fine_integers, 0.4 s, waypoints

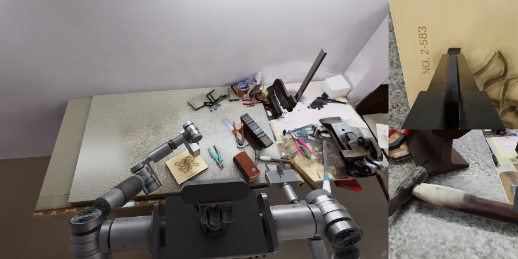R 360 -416 85, 91 1 -41, 2 -100 2, 80. L 491 53 49, 0 0 -100, -89 -47 0, 0. Camera -95 45 1246, 53 -2 -85, -7 -100 -2
36015,-41644,8498,26256,425,17085,8000,49063,5332,4917,26864,-16232,5,0

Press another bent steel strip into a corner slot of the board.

36152,-41667,8693,26257,426,17083,8000,49006,5279,4235,26860,-16249,-18,0
